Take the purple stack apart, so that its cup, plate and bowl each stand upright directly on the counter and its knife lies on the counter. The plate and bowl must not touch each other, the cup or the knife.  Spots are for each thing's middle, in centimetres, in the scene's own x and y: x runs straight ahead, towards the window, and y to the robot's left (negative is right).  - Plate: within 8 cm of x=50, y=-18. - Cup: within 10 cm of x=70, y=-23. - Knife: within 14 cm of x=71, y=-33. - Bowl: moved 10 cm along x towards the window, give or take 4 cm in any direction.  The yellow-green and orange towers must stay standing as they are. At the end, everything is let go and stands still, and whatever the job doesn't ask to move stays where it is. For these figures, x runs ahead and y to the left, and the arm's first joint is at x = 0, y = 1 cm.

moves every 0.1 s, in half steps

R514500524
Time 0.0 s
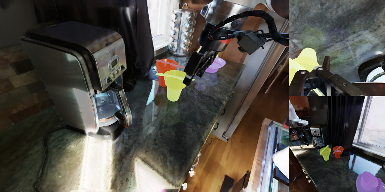C537 R542562345480598507432491427088e660468291

R527502546498502498500
R543502570
R553504585498502496500
R559504591
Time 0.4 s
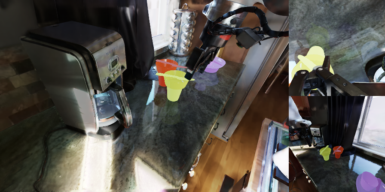C537 R546562354480598506430490430088e660468291

R547504563
R547504561498500494500
R549504563498500494500
R557502575496500494500
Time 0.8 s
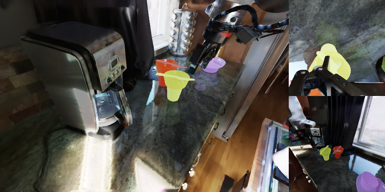C537 R552563364480598506428489431088e659467292

R547500561496498494500
R547498565496498494500
R547498569496498492500
R553498579496500492500
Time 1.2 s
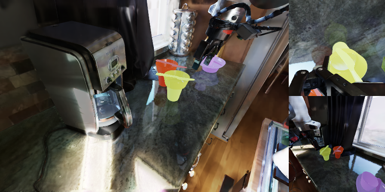C537 R558564374481598505427489432088e658467294

R543498564498498492500
R543498566496498494500
R545498570496498492500
R553498579496500492500
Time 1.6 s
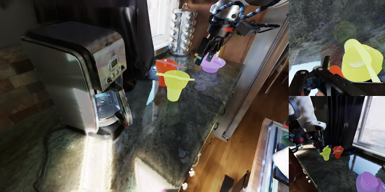C537 R564564383481598504426489434088e656466297

R543496564496498494500
R545498568496498494500
R547498569496498492500
R553498579496500492500
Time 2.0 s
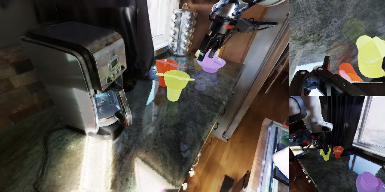C537 R570564393482598503425489435088e653465301

R543498564496498492500
R545498568494498494500
R547498571494498494500
R553498581494500494500
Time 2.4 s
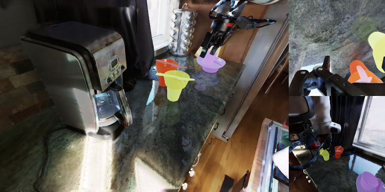C537 R576564403483599502424489436088e650464305

R543498564496498494500
R543500566494498494500
R543500568494498494500
R549498577494500494500
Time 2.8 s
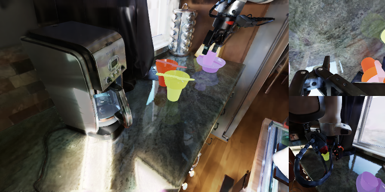C537 R582565413485599502423489437088e646464311

R539498562494498494500
R541498566494498496500
R541498570492498496500
R547498577492500496500
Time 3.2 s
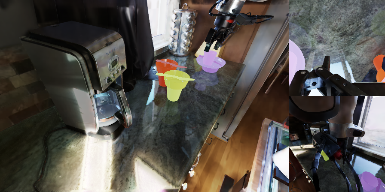C537 R589565423487599501422491438088e643465317

R535498562492500498500
R535498566492500498500
R535498568492500500500
R541498578492500500500
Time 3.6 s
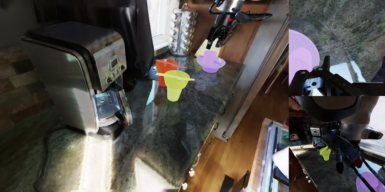C537 R595565433488599500420491440088e638466323

R533498562492500500500
R535500566492500498500
R535500570492500498500
R541498580492500500500
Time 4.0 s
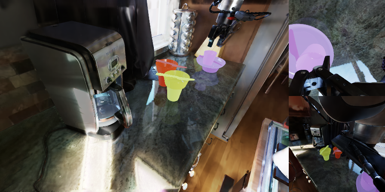C537 R601565443489599499419491442088e634468330

R533498564494498500500
R535498568494498500500
R535498572492498500500
R539498580492500500500
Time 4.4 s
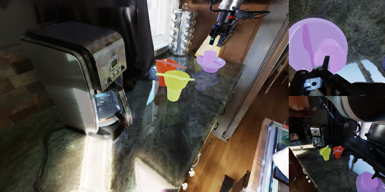C537 R607566453490599498418491443088e631471338

R533498566492500500500
R531500564494500500500
R527500558494498500500
R525498556494498500500
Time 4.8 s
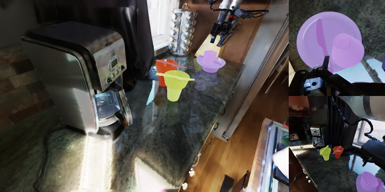C537 R612566462491600497417491444088e628475346

R523496550494498500500
R520496544494498502500
R512496532494498502500
R510496526
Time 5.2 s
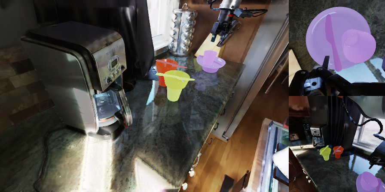C537 R615566467492600496417491445088e627479352

R508496522
R508496520
R508496518
R508496518
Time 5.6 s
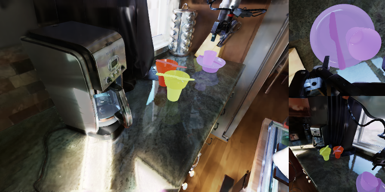C537 R616566470492600495417491445088e627481355

R508494518
R506494512
R504496508
R500496502
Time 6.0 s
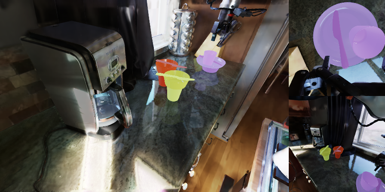C537 R618566472492600495417491445088e627482356

R498496500
R498494498
R498494498
R500496500
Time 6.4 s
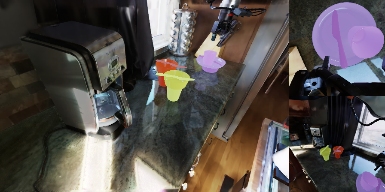C537 R617566472491599494417489445088e627483357

hold
hold
hold
hold
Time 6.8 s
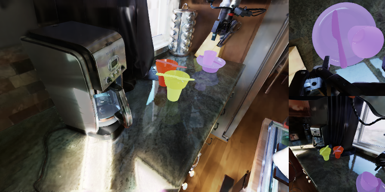C537 R617566472491599494418489444088e627483358

hold
hold
hold
R498524492500502500460
R498550484500502500460
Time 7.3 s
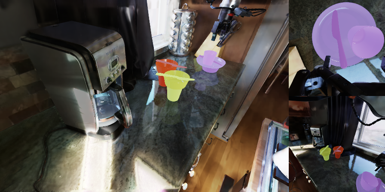C537 R617567472491599493418488444080e627483358

R496570480500502500460
R494582482502500500469
R490580486504500500478
R488574488506500500488
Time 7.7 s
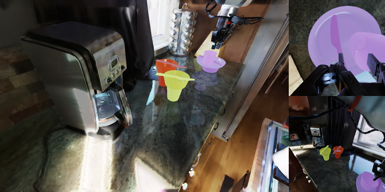C537 R617577470491599491417488445044e626484358

R488566492
R488560492
R490540494
R492524496
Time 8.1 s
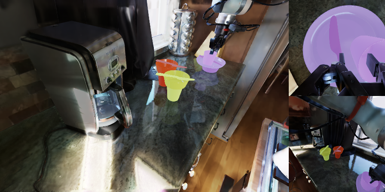C537 R617585469491599491417488445043e625485359

R492510498506500500460
R492504500506500502460
R494502498504500502460
R496500494502500502469
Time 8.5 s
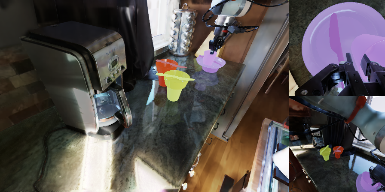C537 R616587469491599493417489445016e624485359

R498496492502500500479
R498494494500500500489
R500494494
R502496498
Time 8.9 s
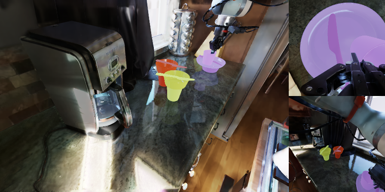C537 R616586469491599494417489445003e625484358

R502498498
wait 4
R502482500
R502464500
R502438500
